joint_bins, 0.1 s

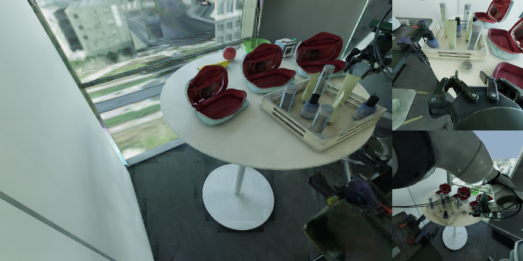R joints -43 62 -2 -60 32 82 35, 533 -321 65, -5 76 -65, 100 7 1, 68. Camera 146 562 500, 67 -26 -70, -43 -90 -8

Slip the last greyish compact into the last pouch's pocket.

128 128 128 126 129 128 130 195
